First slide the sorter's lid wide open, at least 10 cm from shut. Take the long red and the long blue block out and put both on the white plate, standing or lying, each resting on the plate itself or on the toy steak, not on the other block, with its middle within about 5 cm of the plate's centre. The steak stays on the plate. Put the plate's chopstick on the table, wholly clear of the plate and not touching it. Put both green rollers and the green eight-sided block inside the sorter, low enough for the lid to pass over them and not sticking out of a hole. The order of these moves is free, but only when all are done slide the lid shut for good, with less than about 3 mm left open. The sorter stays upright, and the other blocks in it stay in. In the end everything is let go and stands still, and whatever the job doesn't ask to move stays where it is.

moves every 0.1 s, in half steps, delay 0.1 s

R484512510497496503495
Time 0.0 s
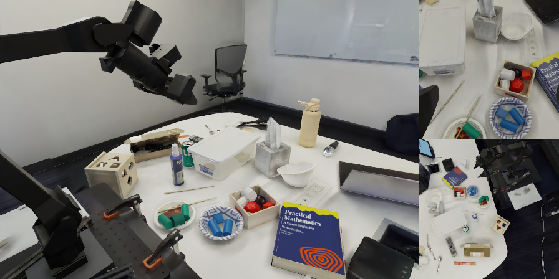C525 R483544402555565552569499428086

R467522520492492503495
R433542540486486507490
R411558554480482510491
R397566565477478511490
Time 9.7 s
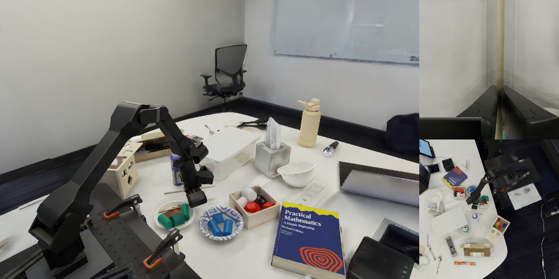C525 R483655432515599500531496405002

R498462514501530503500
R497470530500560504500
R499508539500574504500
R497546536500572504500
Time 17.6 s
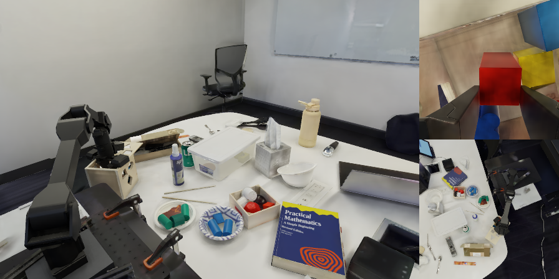C525 R393642467506600503590496457026

R499438502504500502500
R498408504507500503500
R499390502509500504500
R503370499513500506500
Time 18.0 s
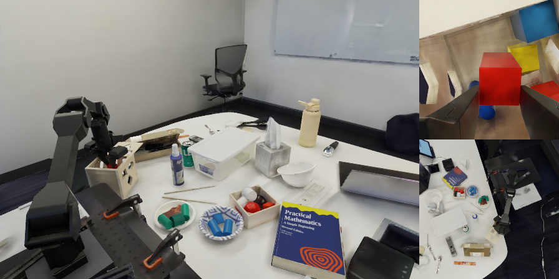C525 R393629466506600504590496457026

R507362494516498508500
R545410470511488505500
R583458446505478503500
R608504433500472500500
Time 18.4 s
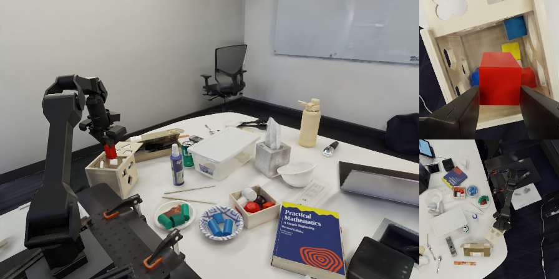C525 R399608463502599512592503462026

R609522431499472497500
R609530431497472497500
R608534429497472497500
R611536428497472497500
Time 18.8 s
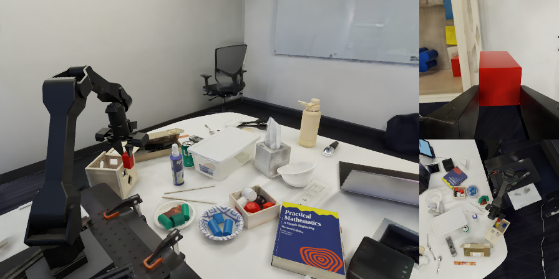C525 R424615446501600508598501482027

R611528432499474497500
R606528432497472497500
R607528431497472497500
R605534434497474497500
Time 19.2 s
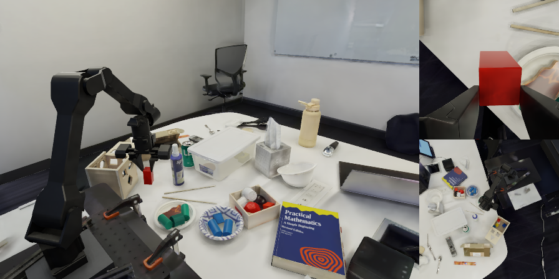C525 R443620434500600506600500499027

R605538441497476497500
R578542466499484497500
R552546487501490498500
R522526501
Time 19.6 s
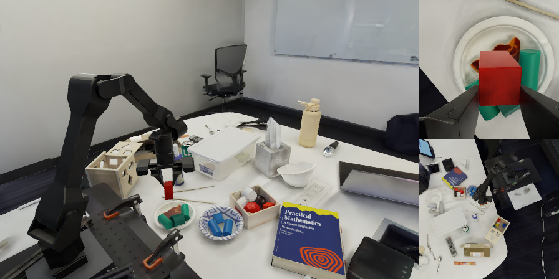C525 R461628424501600504599499513027

R507506503
R500496504
R500496504
R503496503
